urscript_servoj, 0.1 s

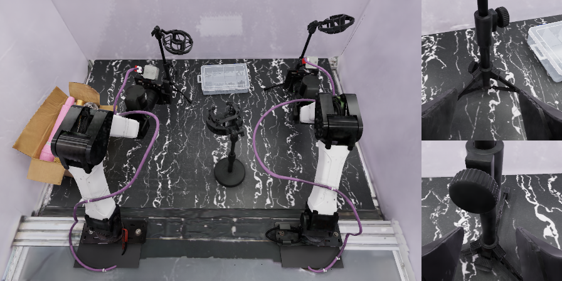R joints -4 132 70 58 0 0, 606 -343 71, 99 -7 -8, -7 -100 1, 59. L joints -12 112 51 56 2 1, 516 190 112, 97 -24 -10, -24 -97 0, 70. Camera -131 -17 834, 49 2 -87, 1 -100 -2
servoj([-0.0640, 2.3058, 1.2255, 1.0092, 0.0070, 0.0026]) # right
rq_move(80) # right
servoj([-0.2117, 1.9600, 0.8824, 0.9807, 0.0410, 0.0094]) # left
rq_move(47) # left

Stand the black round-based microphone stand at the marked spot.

servoj([-0.0634, 2.2083, 1.0350, 1.0722, 0.0173, 0.0093]) # right
rq_move(78) # right
servoj([-0.2571, 1.8276, 0.7053, 0.9998, 0.0383, 0.0113]) # left
